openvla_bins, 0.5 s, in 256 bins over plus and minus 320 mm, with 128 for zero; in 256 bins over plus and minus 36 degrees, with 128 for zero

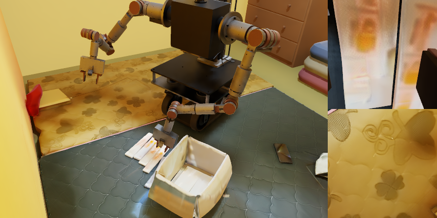R -467 -182 1773, -20 91 36, -98 -19 -7, 72. L -12 236 1706, -20 74 65, -85 -46 26, 51. Camera 1210, 0 -83 -56

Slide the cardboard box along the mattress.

128 128 128 128 128 128 253 141 106 104 144 154 111 255
